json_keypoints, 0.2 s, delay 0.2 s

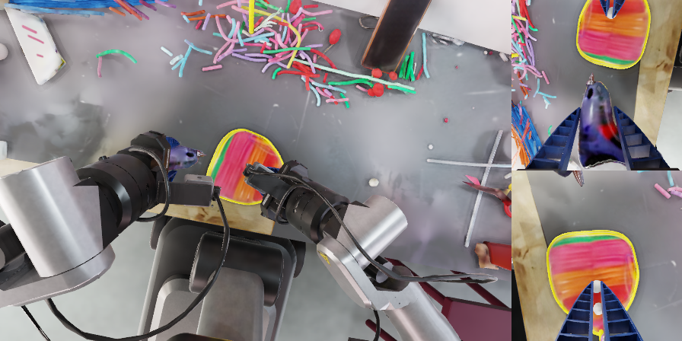R 259 -8 42, 17 49 -86, 95 -32 0, 10. L 260 169 131, 25 -16 -96, -97 -6 -24, 51. Camera 297 63 699, -5 -9 -99, 21 -97 8
{"right": {"points": [238.6, -66.3, 144.8, 244.4, -2.8, 42.0, 272.9, -12.6, 42.0]}, "left": {"points": [230.2, 188.3, 246.1, 225.6, 166.7, 122.9, 294.0, 171.3, 139.8]}}

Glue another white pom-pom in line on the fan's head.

{"right": {"points": [237.4, -64.9, 136.2, 245.3, -4.1, 32.3, 268.7, -12.3, 32.2]}, "left": {"points": [230.2, 188.2, 246.2, 245.9, 168.1, 128.0, 273.8, 169.9, 134.9]}}
